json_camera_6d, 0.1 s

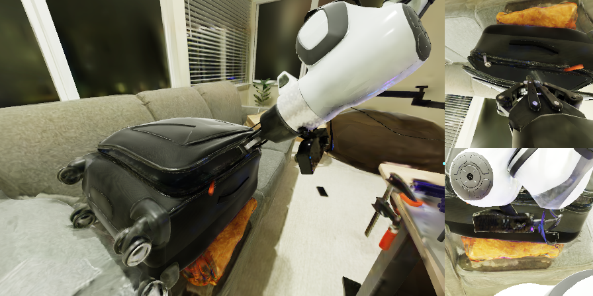R 48 5 453, -51 40 76, -63 42 -65, 0. Camera 579, -2 -91 -42
{"arm": {"position": [0.048, 0.005, 0.453], "rotation": [0.584, 0.811, -0.038, -0.629, 0.423, -0.652], "gripper": 0.000}}

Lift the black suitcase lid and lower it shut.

{"arm": {"position": [0.047, 0.025, 0.461], "rotation": [0.598, 0.800, -0.050, -0.620, 0.422, -0.662], "gripper": 0.000}}
